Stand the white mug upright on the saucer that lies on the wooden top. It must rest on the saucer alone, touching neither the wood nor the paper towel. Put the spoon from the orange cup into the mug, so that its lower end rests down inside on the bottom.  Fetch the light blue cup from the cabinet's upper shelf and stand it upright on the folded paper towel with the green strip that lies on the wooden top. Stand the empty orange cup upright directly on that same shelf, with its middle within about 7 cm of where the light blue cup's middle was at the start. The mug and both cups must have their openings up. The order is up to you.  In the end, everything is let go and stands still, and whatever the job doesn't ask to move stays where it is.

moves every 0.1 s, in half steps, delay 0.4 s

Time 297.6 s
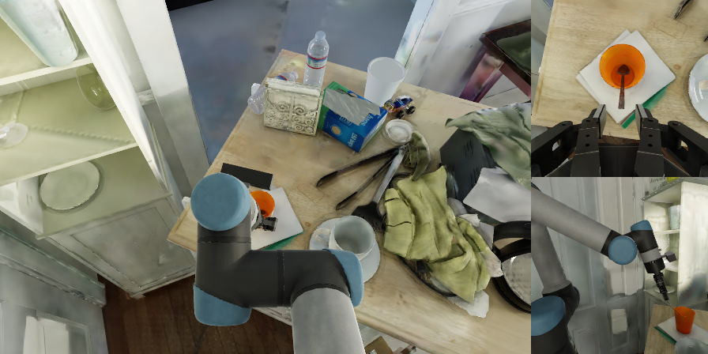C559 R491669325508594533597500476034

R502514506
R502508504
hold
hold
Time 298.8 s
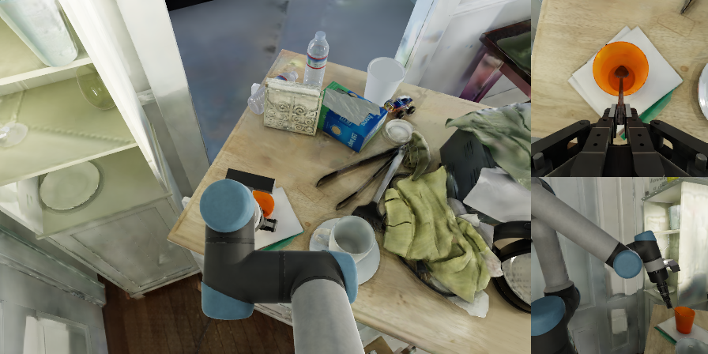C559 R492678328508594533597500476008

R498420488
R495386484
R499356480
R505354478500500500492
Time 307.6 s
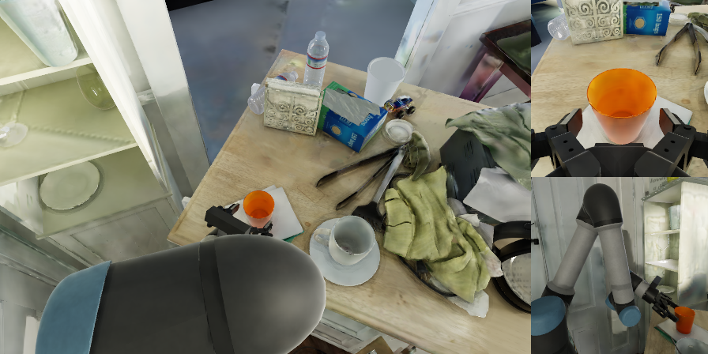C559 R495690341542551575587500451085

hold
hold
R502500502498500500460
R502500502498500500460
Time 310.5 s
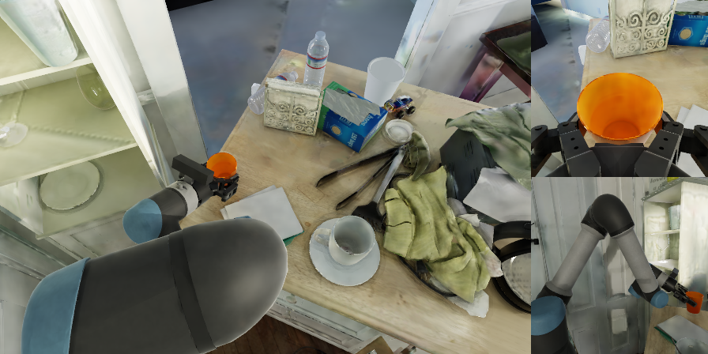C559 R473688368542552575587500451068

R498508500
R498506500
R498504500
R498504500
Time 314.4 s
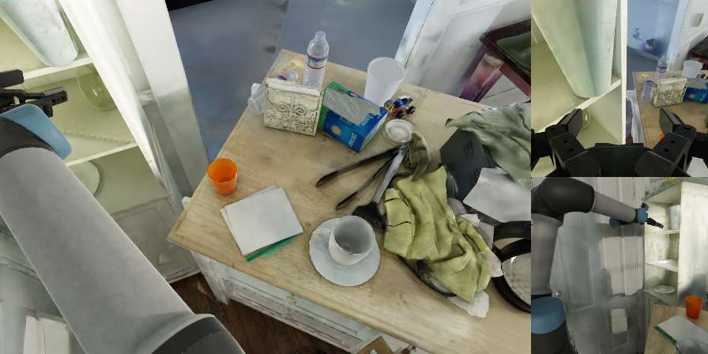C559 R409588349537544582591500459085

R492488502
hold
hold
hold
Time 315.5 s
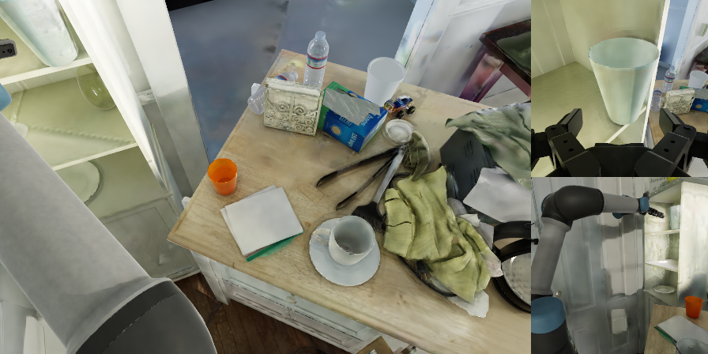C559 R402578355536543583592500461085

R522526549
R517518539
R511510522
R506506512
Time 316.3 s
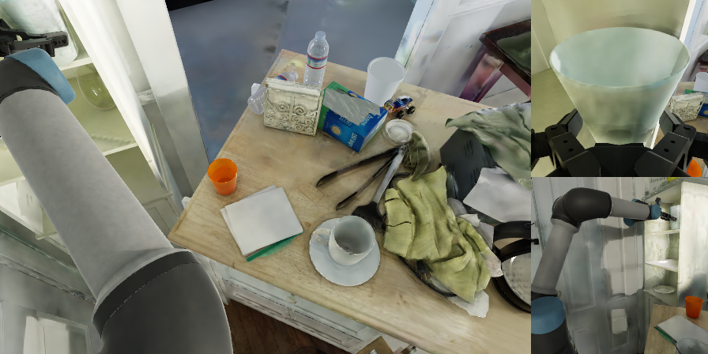C559 R410586370536543583592500461085

R502502502500500500460
R502502502500500500460
R502502500500500500460
R502502500500500500460
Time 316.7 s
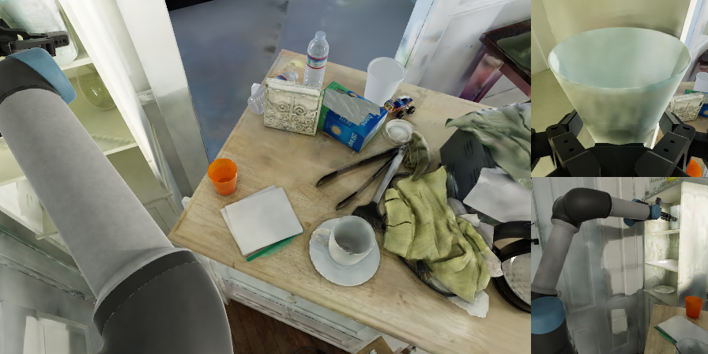C559 R410586371536543583592500461073

hold
hold
hold
R498492492
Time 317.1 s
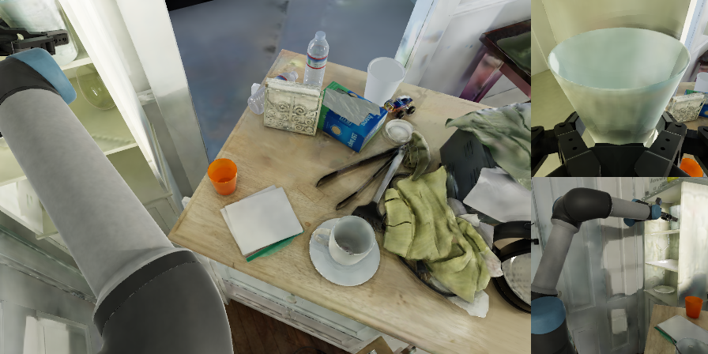C559 R410586371535542583592500461073

R495482484
R497482456
R500484432
R502486392
R504484368
R517498359
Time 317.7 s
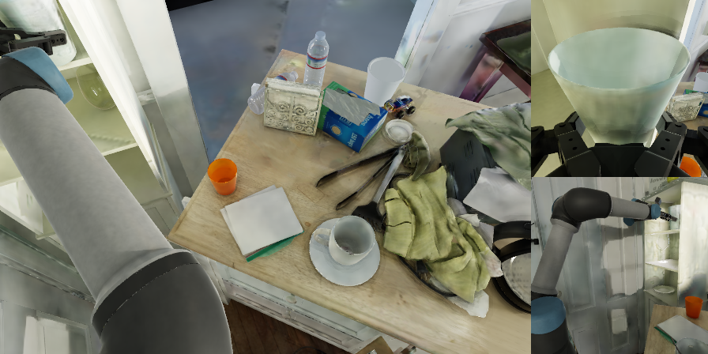C559 R409585367536543583592499461073

R530512369
R559544414
R578564451502502500490
R600586489
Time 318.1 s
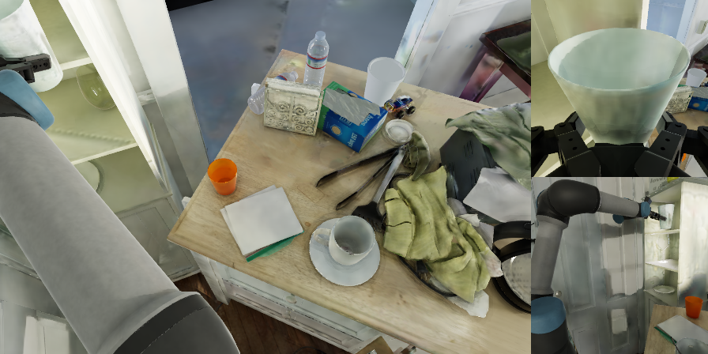C559 R410584348536543583592499461073

R604592501500504500490
R610598508500504502490
R610598510
R610600510502504502490
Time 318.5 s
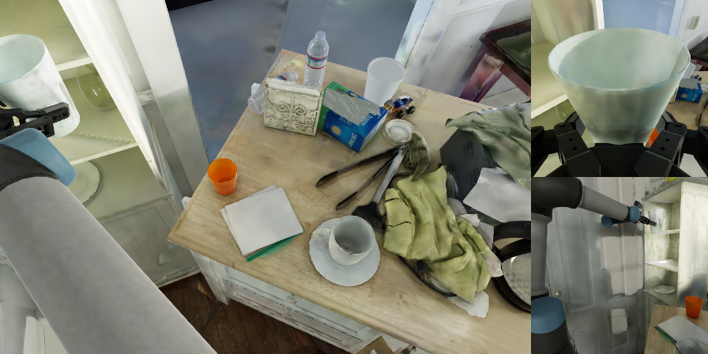C559 R425598337537542583592499460073

R610598510
R610600510502504500490
R610598508500504500490
R610600510
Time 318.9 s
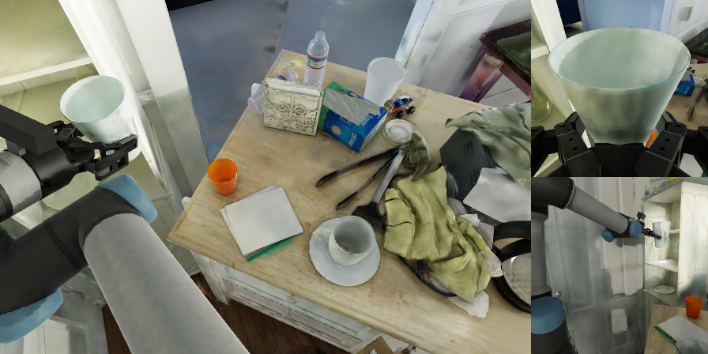C559 R445617339539543582590500457073

R608602510500504500490
R608604512
R608604510500504500490
R610606510
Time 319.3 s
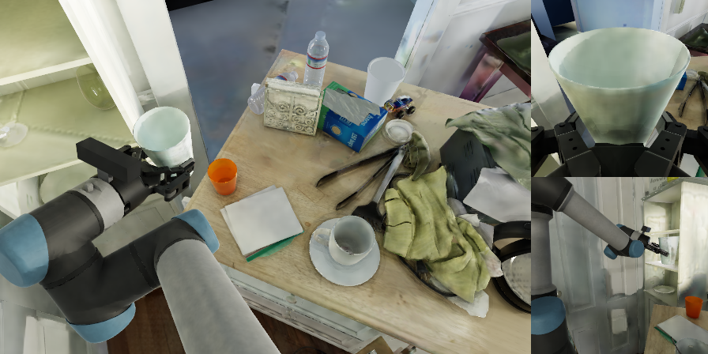C559 R462633341540543581589500455073

R608606510500504500490
R598614511
R586622509500504500490
R558626506
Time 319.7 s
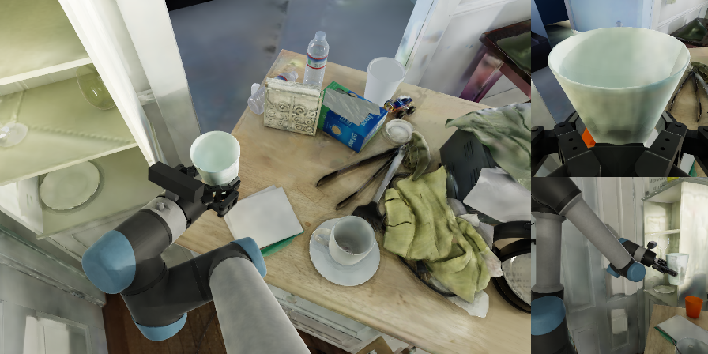C559 R484655343542543580588500453073

R536622503
R512590500
R506562500
R500526500
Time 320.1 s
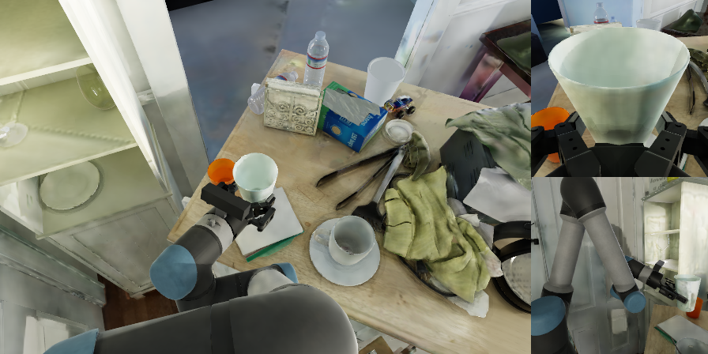C559 R498674345544543579588500452073

R500510500
hold
hold
hold
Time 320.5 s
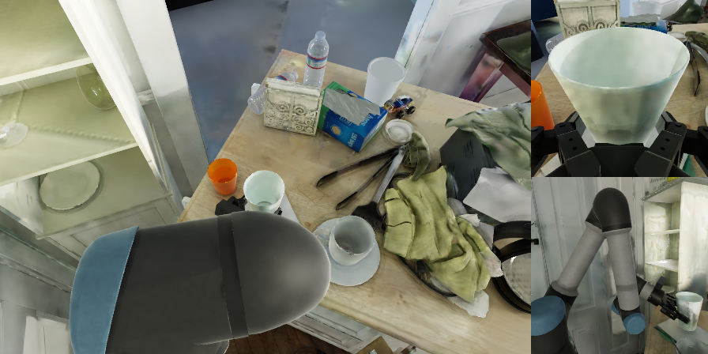C559 R500687345544543579588500452073

hold
R498508500
R498518500
R498524500
R500520502
R500514502
R498510502
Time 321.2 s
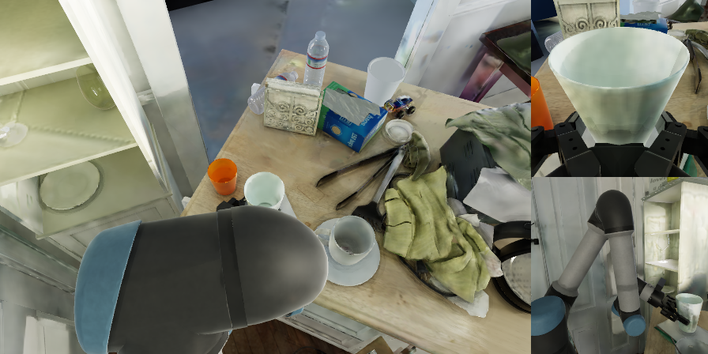C559 R500689345544543579588500452073

R498506500
R498504500
hold
hold
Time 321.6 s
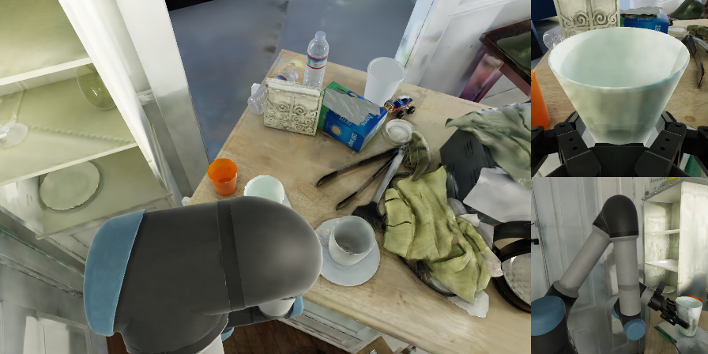C559 R500692345544543579588500452073

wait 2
R500502500500500500514
R500500500500500500512
R500500500500500500512
R500500500500500500508
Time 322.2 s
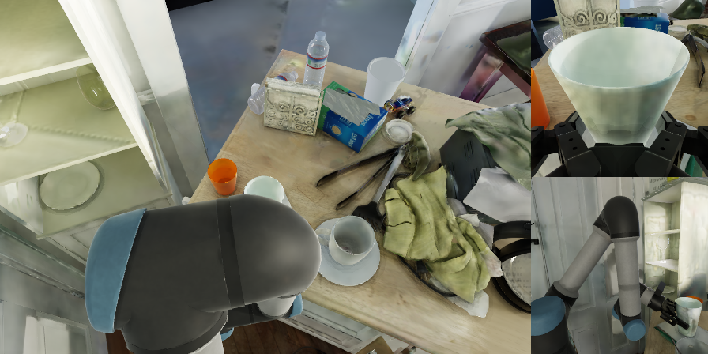C559 R500692345544543579588500452073

hold
hold
R494494490
R487488480
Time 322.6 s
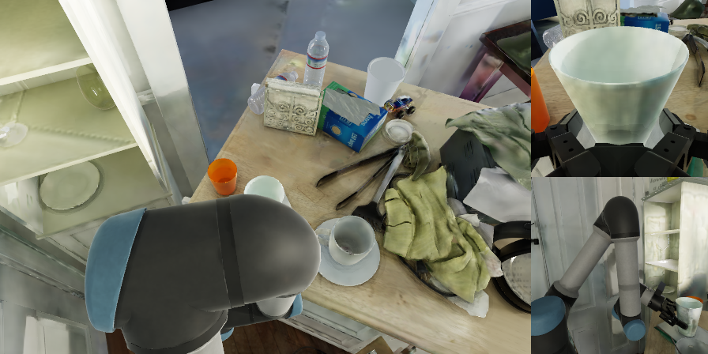C559 R500692345544543579588500452085

R472472451
R462460429
R449454422
R444456434
R435470482496500502500
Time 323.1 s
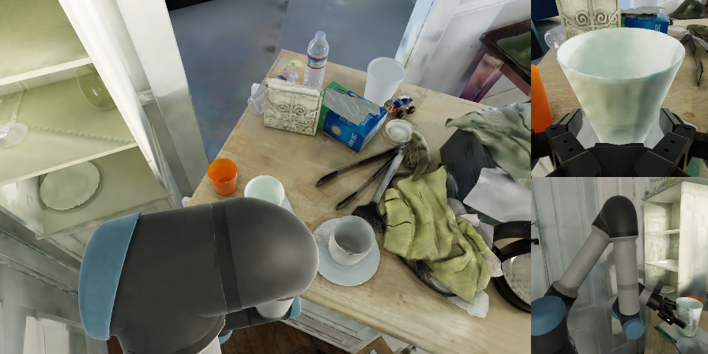C559 R496689340544543579588500452085

R433482524494500502500
R422494573492500504500
R415496591492500504500
R415498595492500506500
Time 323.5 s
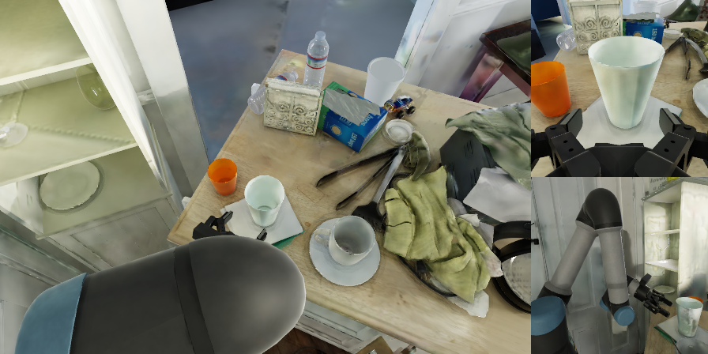C559 R486683331543544579588500452085

R423500587492500504500
R446500562494500504500
R463500543
R485502519
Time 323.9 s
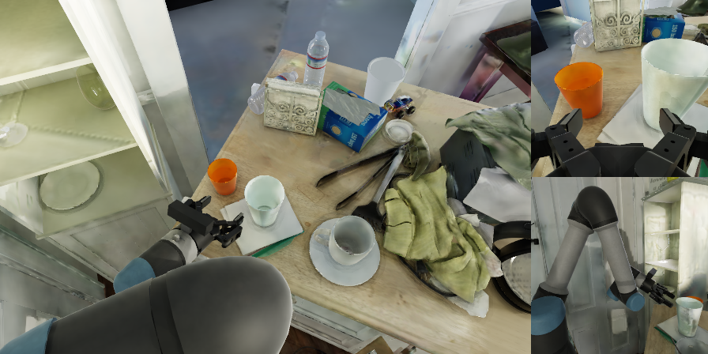C559 R471683347542549576588500452085

R492502508
hold
hold
hold
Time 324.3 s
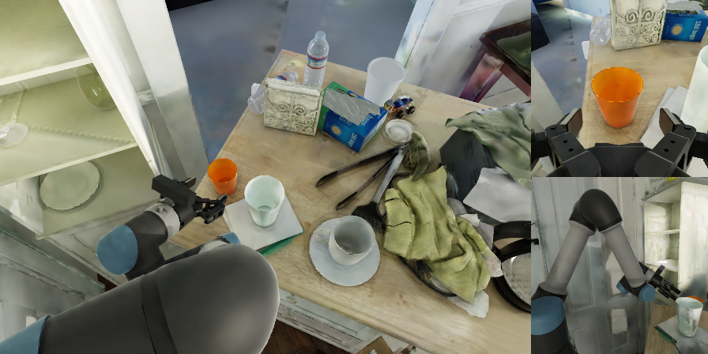C559 R465683354541551575588500452085

R506506510
R511512522
R521530541
R528542553
R532542555
R530534547
R523520537
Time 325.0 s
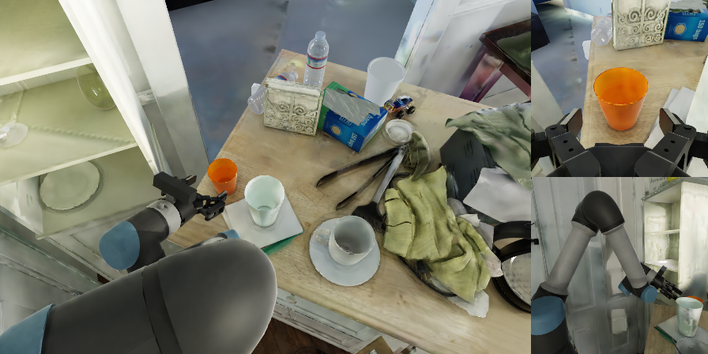C559 R466685357541551575588500452085

R519514529
R511504518
R506502508
R502500502
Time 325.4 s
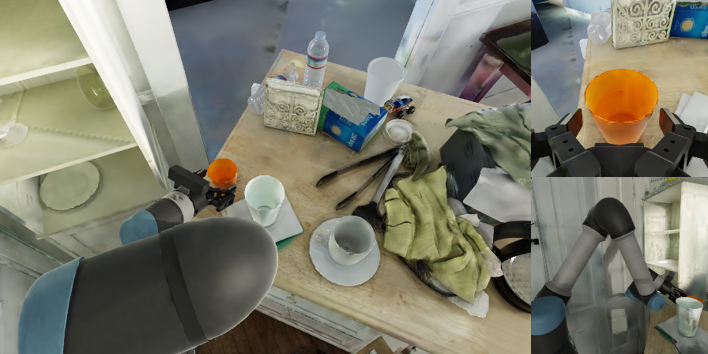C559 R471692366541552575588500452085

R504502502
R504502502500500500460
R502502502500500500460
R500500502500500500460
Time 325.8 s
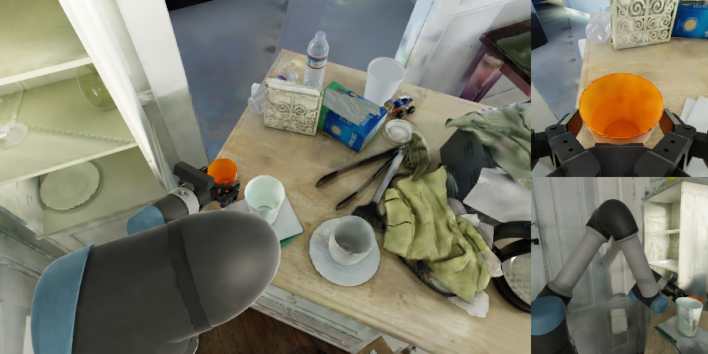C559 R472692368541552575588500452085

R500500500500500500460
R502500500500500500460
R502500500500500500460
hold
